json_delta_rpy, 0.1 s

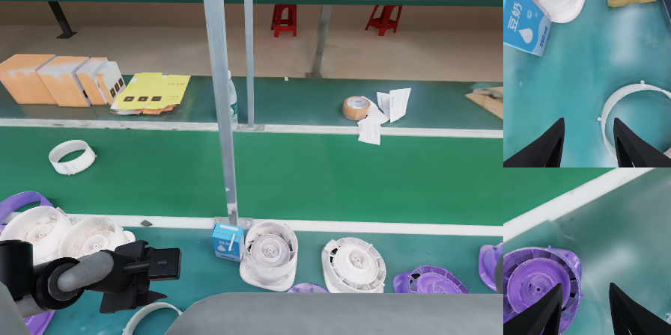R 275 -626 164, 39 -38 -84, -53 -84 13, 39. L 230 227 130, 15 -43 -89, -99 -8 -13, 41. Base. Camera 66 60 614, 69 0 -72, 0 -100 0

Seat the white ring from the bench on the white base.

{"right": {"grip": 0.45}, "left": {"position": {"x": -1.7, "y": 9.8, "z": -8.2}, "rotation": {"roll": 0.6, "pitch": 0.1, "yaw": 0.5}}}
